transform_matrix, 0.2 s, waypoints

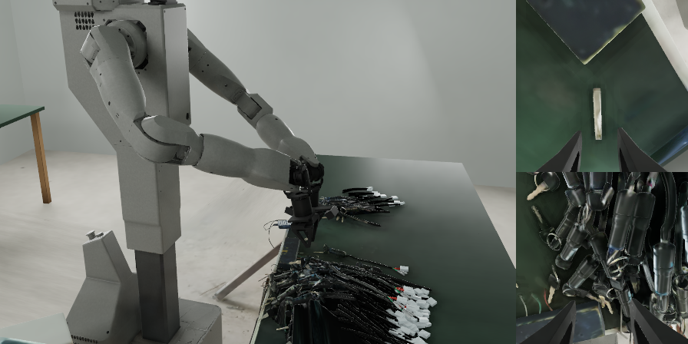R 654 -212 119, 24 -3 -97, -10 -100 0, 43. L 602 32 41, -1 -1 -100, -86 52 0, 29. Camera 955 -1664 881, -29 89 -34, 95 31 0
right matrix: 0.966 -0.099 0.240 0.654 -0.096 -0.995 -0.026 -0.212 0.242 0.002 -0.970 0.119; gripper: 0.043
left matrix: -0.517 -0.856 -0.008 0.602 -0.856 0.517 -0.012 0.032 0.014 0.000 -1.000 0.041; gripper: 0.029

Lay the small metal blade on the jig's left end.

right matrix: 0.966 -0.096 0.242 0.655 -0.094 -0.995 -0.020 -0.211 0.242 -0.003 -0.970 0.121
left matrix: -0.518 -0.855 -0.011 0.603 -0.855 0.518 -0.010 0.033 0.015 0.004 -1.000 0.036; gripper: 0.026
